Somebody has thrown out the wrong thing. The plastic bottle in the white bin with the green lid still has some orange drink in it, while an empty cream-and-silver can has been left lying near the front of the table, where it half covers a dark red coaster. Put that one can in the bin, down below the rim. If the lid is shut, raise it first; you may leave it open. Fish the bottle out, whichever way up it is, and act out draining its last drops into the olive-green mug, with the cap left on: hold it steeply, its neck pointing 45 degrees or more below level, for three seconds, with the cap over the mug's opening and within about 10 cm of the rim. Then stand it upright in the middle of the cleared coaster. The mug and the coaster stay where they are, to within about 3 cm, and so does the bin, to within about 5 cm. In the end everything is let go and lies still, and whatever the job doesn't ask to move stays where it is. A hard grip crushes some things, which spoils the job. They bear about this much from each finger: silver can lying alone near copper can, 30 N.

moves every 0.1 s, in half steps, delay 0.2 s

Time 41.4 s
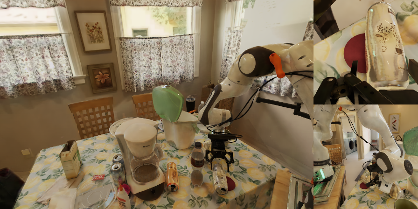C522 R573661408484564425403502523069e601517395

R498508496
R498508496
R500508497
R500508497
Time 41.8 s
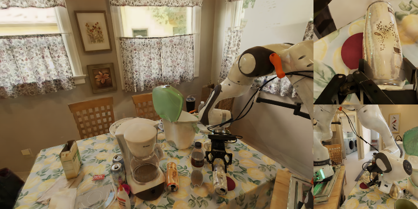C522 R573661408482565426403500523060e601517395

R500508497
R500508497
R500508497
R500508497
R500508497
R500508497
R500508497
R500508497
R500508497
R500508497
R500508497
R500488497
R500470497
R496432507506494505500
R493398518511488509500
R484368547519470521500
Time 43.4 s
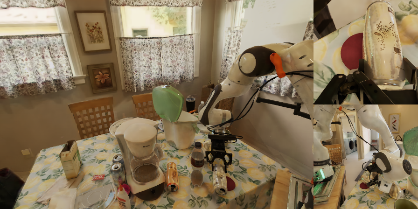C522 R572660408482565426403499523060e601515393

R479350568527452533500
R477346586533440538500
R474348596535434543500
R474354599535432543500
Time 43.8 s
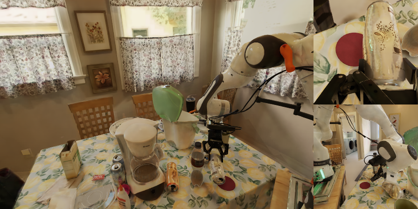C522 R568644418483572432402482505060e602507387

R474360599535430543500
R474364599535430543500
R475364597534430540500
R475362597534432540500
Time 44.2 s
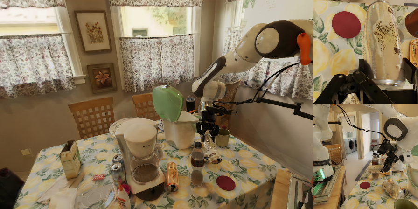C522 R561624433486581443413462468060e604499380

R475360597534432540500
R475360597534432540500
R475360597534432540500
R473364600536432538500
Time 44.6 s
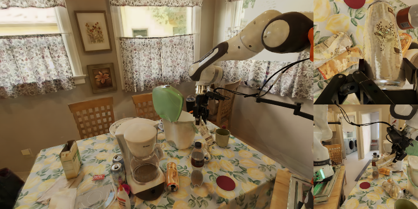C522 R554605447483588455439455435060e606496376

R470368603537430540500
R461384611540424539500
R450400618544420540500
R451436608538430535500
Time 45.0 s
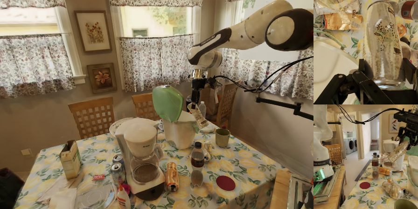C522 R547585462476591468475462411060e607496376

R455466596531440529500
R472492570519462518500
R487502549511478509500
R496502533505490504500
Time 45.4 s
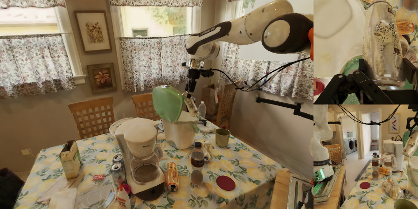C522 R540577473470592475510477403060e607498379

R501496524504494501500
R503492518
R504492514
R505494512
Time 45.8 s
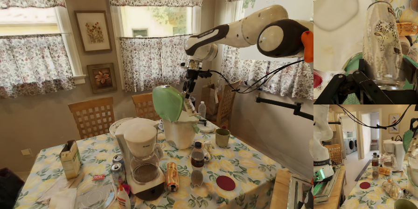C522 R539578476468592476514479403060e606501382

R506500508
R506502502
R504504498
R502502494
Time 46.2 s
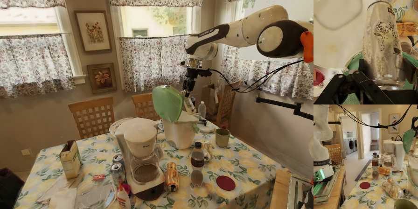C522 R539577478469592477514481403060e606502383

R502498494
R501498496
R500498497
R501498498
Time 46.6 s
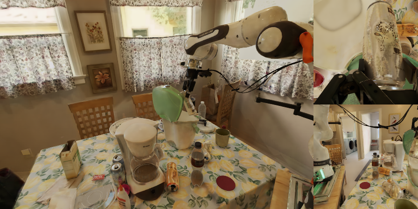C522 R539577478469592476515480403060e606502384

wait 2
R490512518504488508500
R480526536509474518500
R476556540509470523500
R473582538508470525500
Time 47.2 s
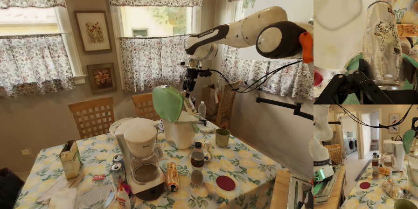C522 R539578478469592476520482404060e606503385

R470596535508474528500
R467600530508476528500
R467598527508478528500
R468594522508478528500
